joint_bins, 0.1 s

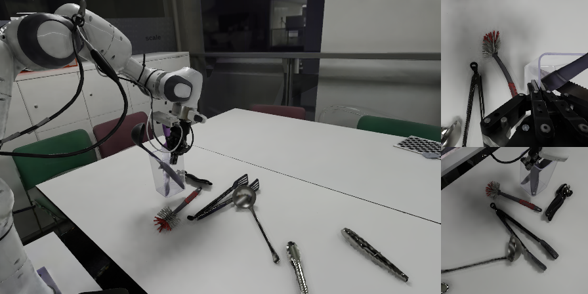R joints 13 28 -7 -99 11 106 7, 561 96 178, -36 8 -93, 9 99 4, 4. Camera 27 -664 627, 66 63 -41, 67 -74 -6

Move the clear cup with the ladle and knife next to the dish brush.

128 129 128 127 128 130 128 0
